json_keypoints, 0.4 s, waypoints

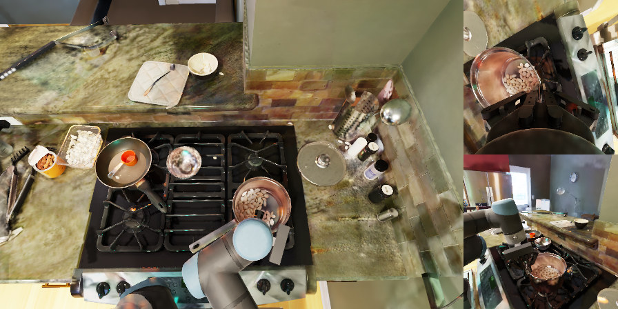R 319 -197 139, 22 -8 -97, -91 33 -23, 6. Camera 182 -134 915, 46 0 -89, -1 -100 0
{"arm": {"points": [292.5, -187.6, 255.4, 330.9, -201.7, 141.9, 306.7, -193.0, 135.7]}}

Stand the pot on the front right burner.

{"arm": {"points": [292.6, -187.5, 254.3, 341.8, -205.7, 143.4, 295.7, -189.0, 131.7]}}
